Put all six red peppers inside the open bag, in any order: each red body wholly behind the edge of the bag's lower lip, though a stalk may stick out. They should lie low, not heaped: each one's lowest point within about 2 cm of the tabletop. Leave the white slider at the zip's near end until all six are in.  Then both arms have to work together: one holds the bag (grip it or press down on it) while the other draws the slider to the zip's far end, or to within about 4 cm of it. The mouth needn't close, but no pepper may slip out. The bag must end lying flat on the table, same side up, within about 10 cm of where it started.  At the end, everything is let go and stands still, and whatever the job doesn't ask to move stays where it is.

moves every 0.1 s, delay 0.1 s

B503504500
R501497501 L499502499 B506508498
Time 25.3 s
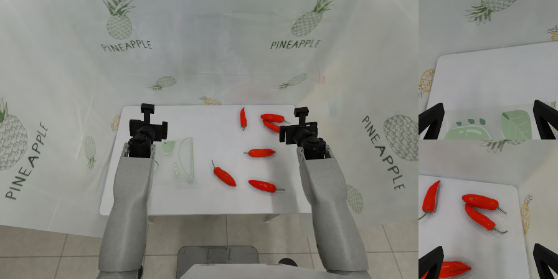C562 R583682357507561579599485503089e577651205 L440678358492558581599515499089e448652205 E500562

R501497500 L499502499 B508512496
R501498500 B511515496
R501498500 B512516496
R501498500 B512517495
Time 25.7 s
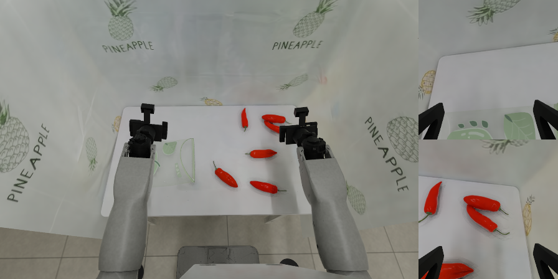C562 R584681361507561579599485503089e578650209 L441676362492558581599515498089e449650209 E500562

B512517495
B512517495
B512516495
B512516495
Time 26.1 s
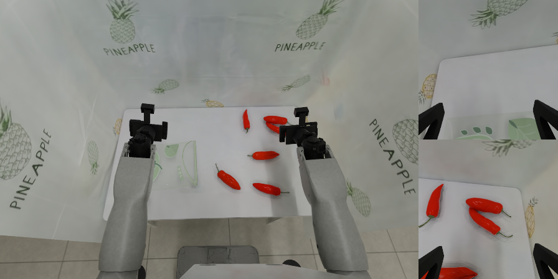C562 R583681362507561579599485502089e577650210 L441677364493558581599515498089e448650211 E500562

B512516495
B512516495
B512516495
B512516495
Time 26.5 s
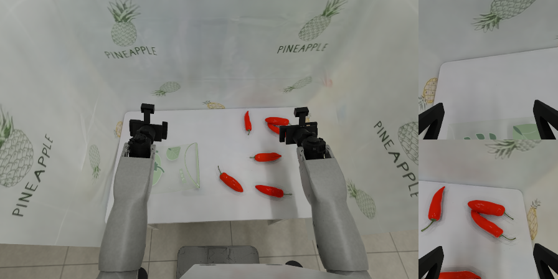C562 R586680365506561579599485504089e581649214 L443676366492558581599515499089e452649213 E500562

B512516495
B512516495
B512517495
B512517495
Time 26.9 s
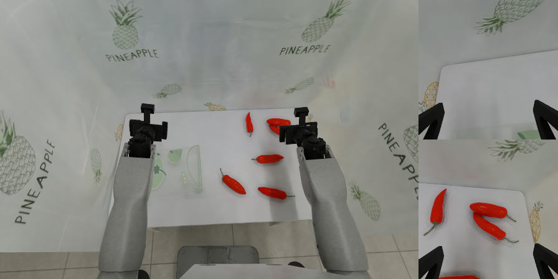C562 R586682361509561579599485501089e576651210 L443677366494558581599515496089e448651213 E500562

B512517495
B512517495
B512516495
B512516495
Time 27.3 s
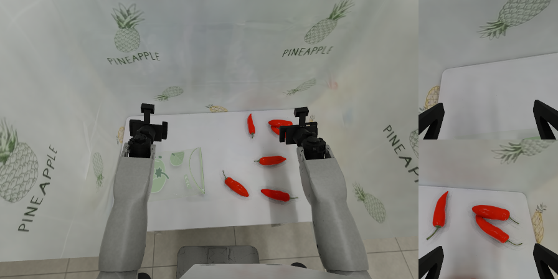C562 R585681363507561579599485502089e578650211 L442677364492558581599515498089e449650212 E500562

B512516495
B512516495
B512516495
B512517495
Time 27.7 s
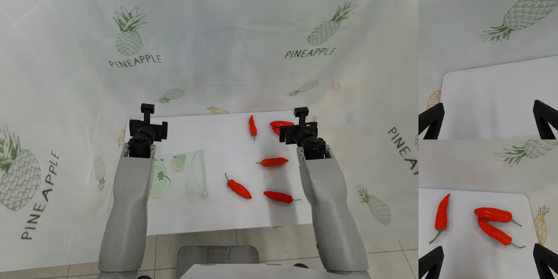C562 R585681364507561579599485503089e579650212 L442676365492558581599515499089e450650212 E500562

B512517495
B512517495
B512517495
B512516495
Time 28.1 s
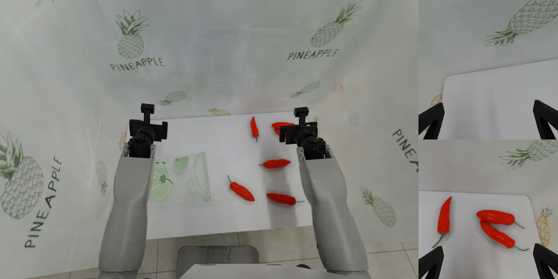C562 R583681362507561579599485502089e576650210 L440676364493558581599515498089e447650211 E500562

B512516496
B512516495
B512516495
B512516495
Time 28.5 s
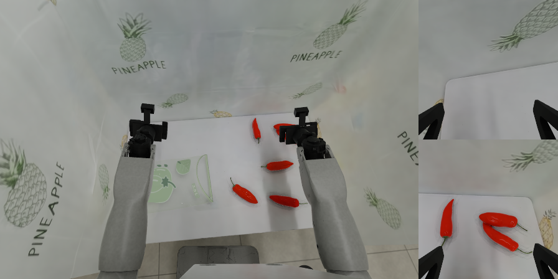C562 R585680363507561579599485503089e579649212 L442675364492558581599515499089e451649211 E500562

B512517495
B512517495
B512517495
B512517495
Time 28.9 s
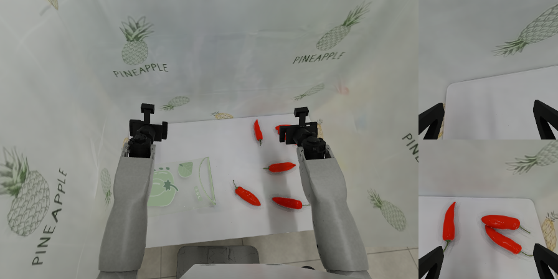C562 R590683364507561579599485503089e584653212 L447679365492558581599515499089e455653212 E500562

B512516495
B512516495
B512516495
B512516495
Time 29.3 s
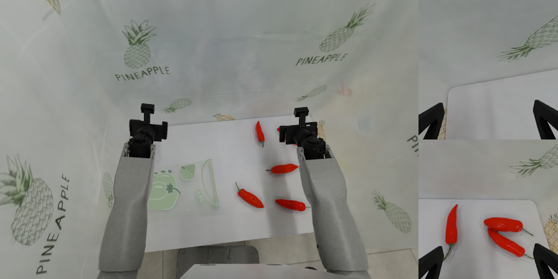C562 R585680362506561579599485504089e580649210 L442675362491558581599515499089e451649209 E500562

B512517496
B512517496
B512517495
B512517495
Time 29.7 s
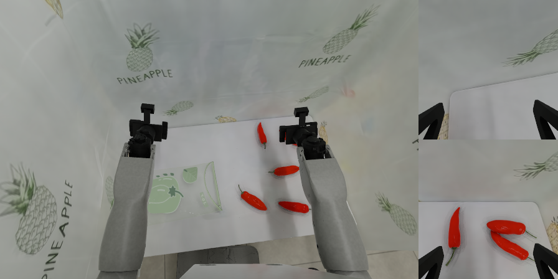C562 R581682360507561579599485503089e575651208 L439678361492558581599515498089e446652209 E500562

B512516495
B512516495
B509512496
B507508498
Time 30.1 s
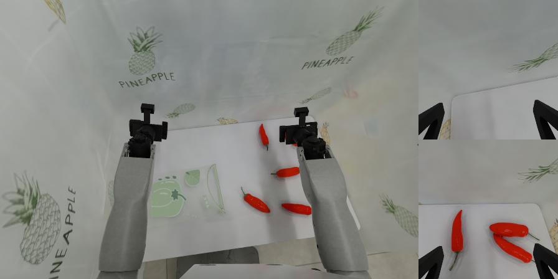C562 R586681363508561579599485502089e579651211 L443677365493558581599515498089e450651212 E500562

B504505499
hold
hold
hold
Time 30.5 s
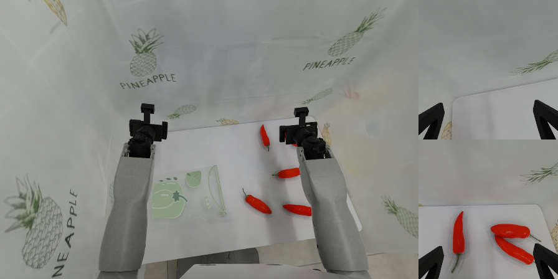C563 R586682359507561579599485503089e579651207 L443677360492558581599515498089e450651208 E500562

hold
R496508487500495501482
R492516474500491502481
R490528456499486502492
R488536445497483502500
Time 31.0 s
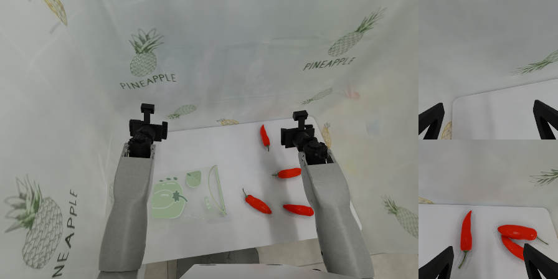C563 R582683354498559581599487512069e583650201 L443677360492558581599515498089e450651208 E500562

R488539440497481501500
R489537441498481501500
R488534443498481502500
R488534443497482502500
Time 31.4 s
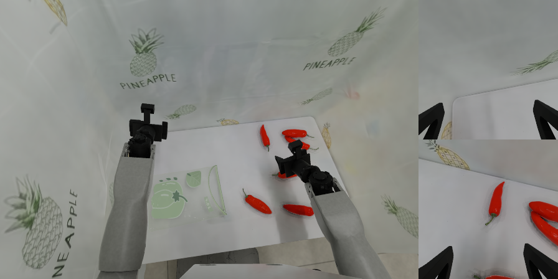C563 R576698331475561575592492538070e596645184 L443677361492558581599515498089e450651208 E500562

R488535443497482501500
R488535443497481501500
R488536443496481501500
R489536443496482501500
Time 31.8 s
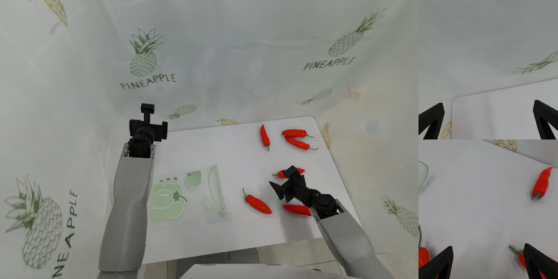C563 R568710310453561564579496561070e607639174 L443677361492558581599515498089e450651208 E500562

R490532449497484500500
R492528455497485500500
R495520467498489500500
R498515477499492500500
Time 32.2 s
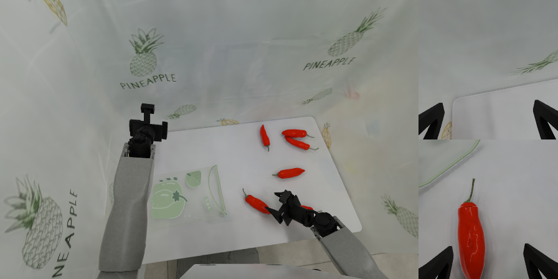C563 R563722290439563549563500578070e614635170 L443677361492558581599515498089e450651208 E500562

R499507489500496500500
R501503497
hold
hold
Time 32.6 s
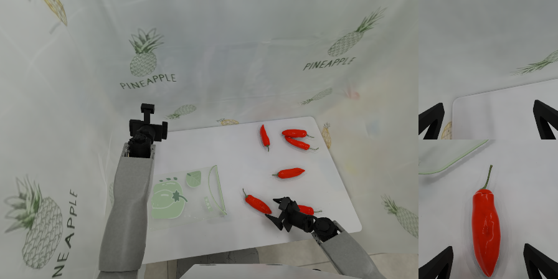C563 R563725286437563546559501581070e615634170 L443677361492558581599515498089e450651208 E500562

R494508504500499500495
R487516508500499500495
R485522511
R484523512501499501500
R490522508
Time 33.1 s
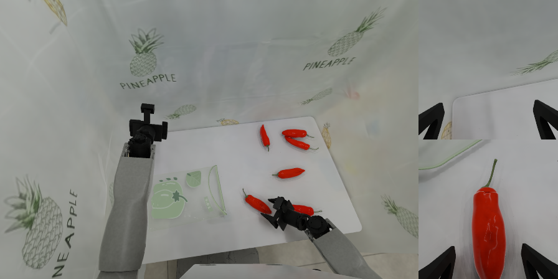C563 R559732288436563544557501582065e612637174 L443677361492558581599515498089e450651208 E500562

R496519506
R499512504
R500509502
R499504501
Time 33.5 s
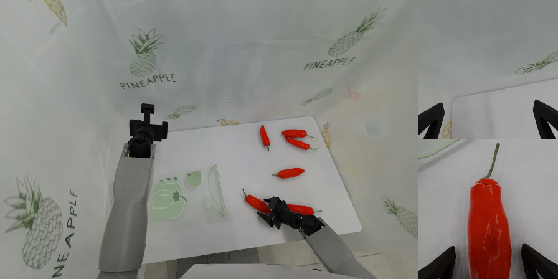C563 R557738289436563544557501582065e608640178 L443677361492558581599515498089e450651208 E500562

R499502501
hold
hold
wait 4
R500500500500500500460 L500501500500500500460
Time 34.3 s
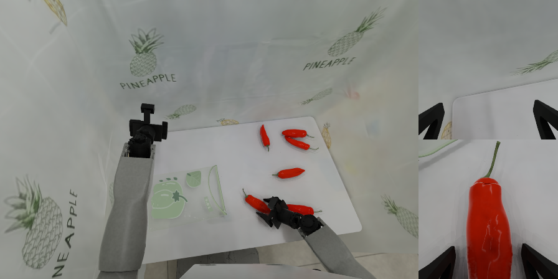C563 R557739289436563544557501582065e608640179 L443677361492558581599515498089e450651208 E500562

R500500500500500500460 L500501500500500500460
R500500500500500500460 L501500500500500500460
R500500500500500500462 L500500500500500500477
R500500500500500500462 L500500500500500500492
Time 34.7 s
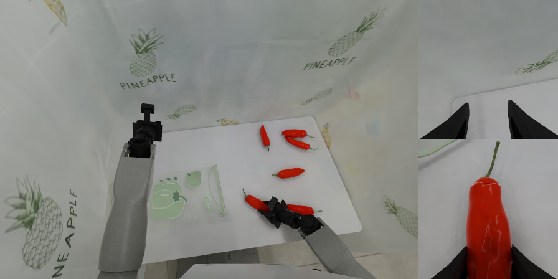C563 R557739289436563544557501582038e608640179 L443677361492558581599515498035e450651208 E500562

R500500500500500500462
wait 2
R498491503 L504508486498500499500
R496481506 L509515472496501498500
R491469512500496500490 L514526453494501496500
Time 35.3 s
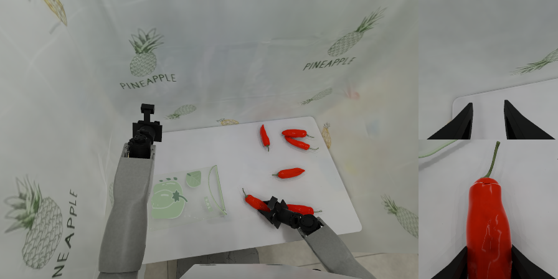C563 R556737290436563544557501582038e608640179 L443677359493558581599515498031e450651205 E500562

R489462518500492500490 L518535441492501495500
R488472523500486499490 L521538436491502495500
R492484522501488499490 L513524460494501497500
R493488527502487500490 L512520462494501497500
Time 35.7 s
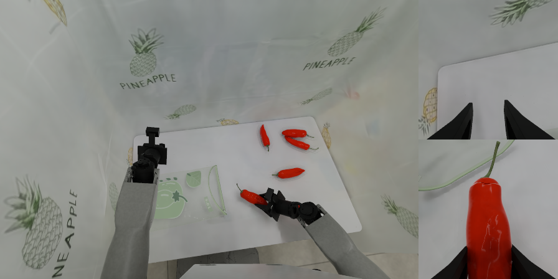C563 R551727294431563536548502588038e612639182 L448688340497565576599510495031e452650190 E500562

R496494518501489500490 L509509479497501498500
R493501515500486499490 L512515466496501498500
R495500516501489499490 L508516473496500498500
R494501520501486499490 L513523460494500497500
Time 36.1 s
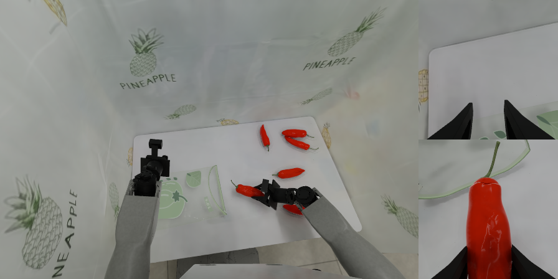C563 R546725301425563521529502596038e613641196 L452694327500570572600507494031e454648181 E500562

R496499520501489500490 L510514473496500498500
R490505521500487500490 L512518466495501498500
R494506516501492500490 L508515475497501498500
R488511515500489500490 L512521464495500498500
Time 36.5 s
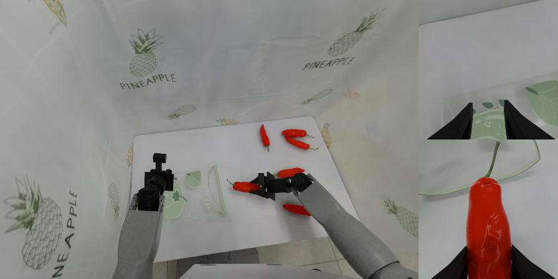C563 R544726307423563509512501599038e612642209 L456701316502574567600504493031e455646172 E500562

R490506511500492501490 L509515474496500498500
R491512509500495500490 L511524475497500498500
R491512510 L508533475497500499500
R495511503 L506534481497500499500
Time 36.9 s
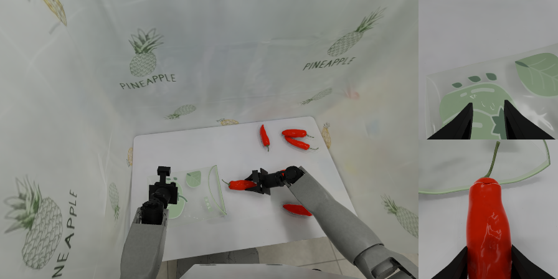C563 R540730311422563501502500600038e607644217 L460709306504577564600501492031e457643165 E500562

R496503500 L504530487
L502515496
L502505499
L502499501
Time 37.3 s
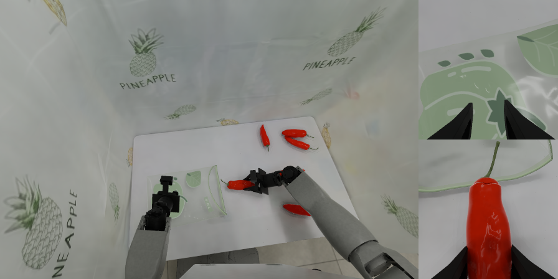C563 R539732311422563501502501600038e605644219 L461719300505579561600500492031e458643164 E500562

L502498502
L502499501
L501499501
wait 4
R489503498500499498490 L500508498
R478506497500500496490 L499516496
R465506497500500496490 L499518495
R455503497500500498490 L499516496
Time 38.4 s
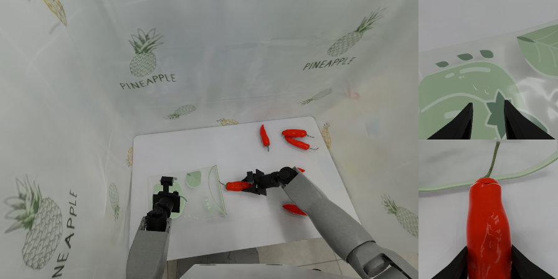C563 R535734310425566501502500600038e603645219 L461722300505578562600500492031e458643164 E500562

R454501499 L500509500
R457499502 L500506502
R460499505 L500505500
R461499506 L500505498
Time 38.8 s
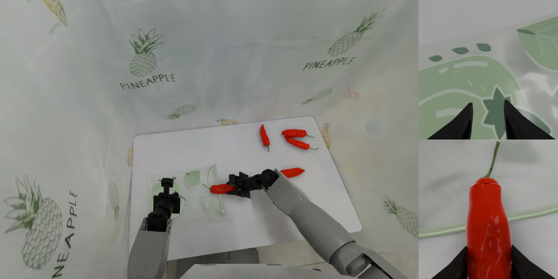C563 R518735308426567500501501600038e595647220 L461724301505578562600500492031e458643165 E500562

R459500503 L500504498
R459501501 L500504497
R462504502 L500504497
R465506504 L500504498
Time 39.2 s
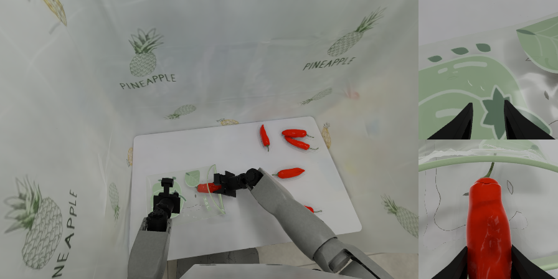C563 R503736309426567501501500600038e586649222 L461724301505578563600500492031e458643165 E500562

R474506504 L500503498
R481505503 L500503498e495500500
R491503503 L500503498e495500500
R498502502 L501502498
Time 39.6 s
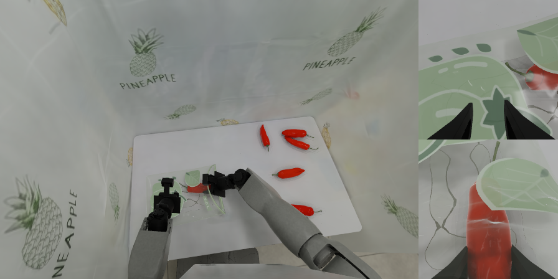C563 R493737309425566501501500600038e579650225 L461724301504578563600501493031e458643165 E500562

R501501501 L499501498
R501501501 L500501499
hold
hold
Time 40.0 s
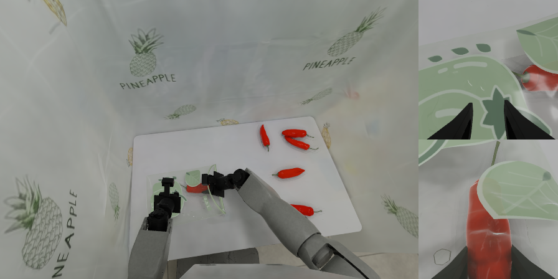C563 R492737309425566501501500600038e579650225 L461724301504578563600500492031e458643165 E500562

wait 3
R500501500500500500515
R500501500500500500515
R500501500500500500513
R500499500
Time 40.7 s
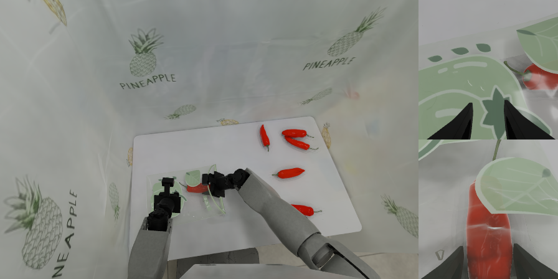C563 R493738309426567501501500600050e579649225 L461724301504578563600501492031e457644165 E500562

hold
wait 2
R510495500 L500501499
R520490500
R535484501 L499502499
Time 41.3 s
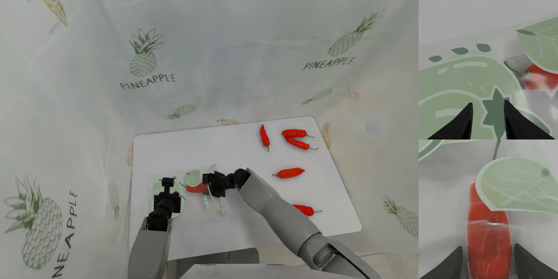C563 R493738309426567501501500600051e579649225 L461724301504578563600501492031e457644165 E500562

R544483499 L499502498
R548483496 L499503498
R547483496 L500503498
R550485499500499499500 L499503498
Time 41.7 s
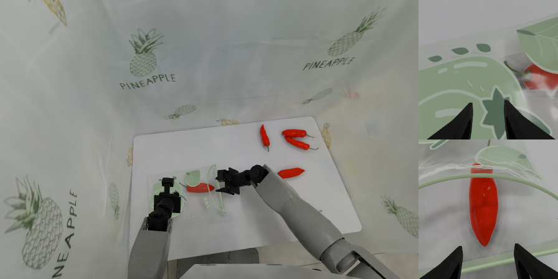C563 R508730311425567501501500600051e591648221 L461725301504578563600500492031e457644165 E500562

R553487503500498498500 L499502498
R561493509500497497500 L499502497
R565497513500496496500 L500502498
R566500515500495496500 L500502498
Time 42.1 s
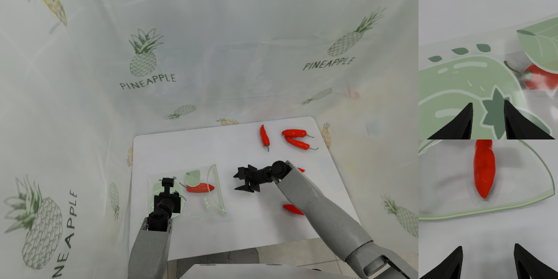C563 R531724311427568498498501600051e605644220 L461725301504577563600500492031e457644165 E500562

R568500519501495496500 L500501498
R568500520501495495500 L500502498
R568501519501495495500 L500501498
R567500519501495496500 L499501498
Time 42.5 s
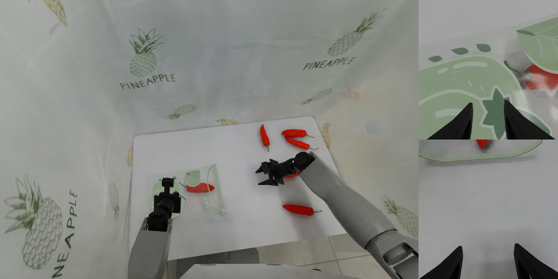C563 R557725317431572492490501599051e615639226 L461725301504577563600500492031e457644165 E500562

R567499519501496496500 L500501498
R567499519501496496500 L500501498
R567500519501495496500 L500501498
R560499517501496496500 L500501498
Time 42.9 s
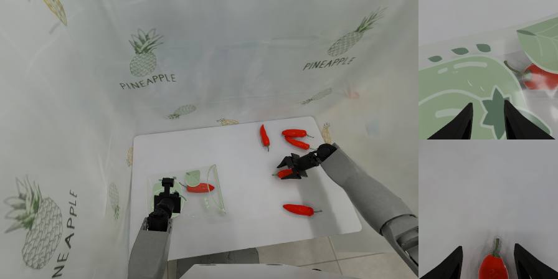C563 R583726324436576488482500598051e621633234 L461725301504577563600500492031e457644165 E500562

R553498517501497496500 L500502498
R539499511501497497500 L500501498
R528500509 L500501498
R513500504 L500502498
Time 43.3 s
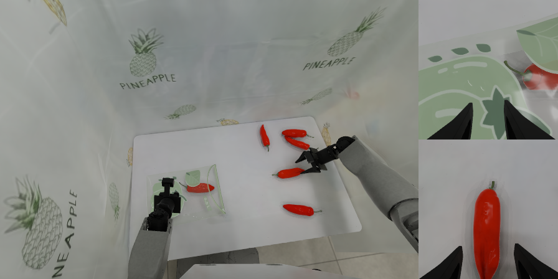C563 R603725330439579487478500598051e623629243 L461725301504577563600500492031e457644165 E500562

R502500501 L500502498
R499501499 L500501498
R499502498 L499501498
R498501498 L500501498
R498501499 L500501498
R499502498 L500501498
L500501498
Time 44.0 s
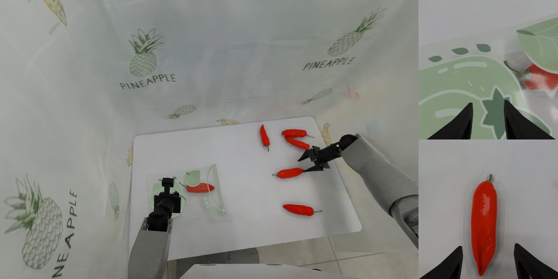C563 R605724331440579487478499598051e623628244 L461725301504577563600500492031e457644165 E500562

L499502498
L499502498
L500501498
L500501498
L500502498
R495508497500499500510 L499502498
R489517495500500500510 L500502497
R485524494499500500505 L500503497
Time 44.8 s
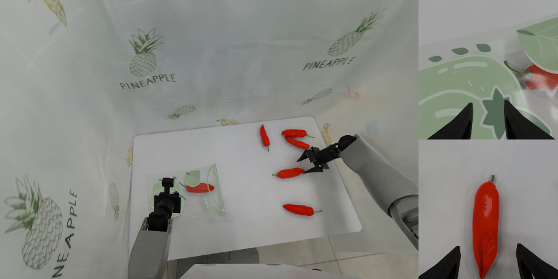C563 R604726330440579486477499597058e622629245 L461725301504577563600500492031e457644165 E500562

R484526494 L499503497
R490523497 L499504496
R495516503 L500504496
R499509506 L500504496
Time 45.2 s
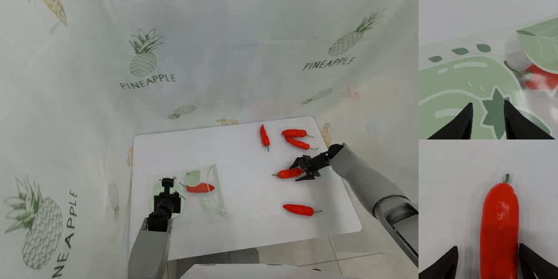C563 R599737325440578484476502597060e615632247 L461725301505577564600500492031e457643165 E500562

R499505506 L499504496
R501502504 L499504496
R501500503 L499504496
R501500502 L500504496
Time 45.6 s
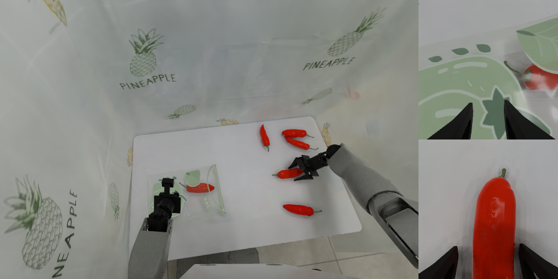C563 R599739326440578485477501597060e612632250 L461725301505577564600500492031e457643165 E500562

R500500502 L500504496
R500499503 L499504496
R500499503 L499504496
R500499502 L500504496
L500504496
L499504496
